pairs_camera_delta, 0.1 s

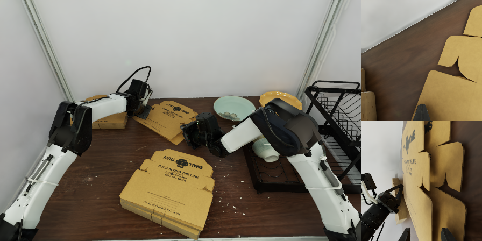R 14 41 913, -53 -17 83, 31 87 38, 35. L -187 -44 1046, -1 9 100, 90 43 -3, 0. Camera 654, -2 -76 -65

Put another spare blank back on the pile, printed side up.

R: position x=-2 y=+0 z=+3 rotation rx=-0.3 ry=+0.0 rz=-0.2 grip=+1 | L: position x=+0 y=+0 z=+2 rotation rx=-0.1 ry=+0.0 rz=+0.1
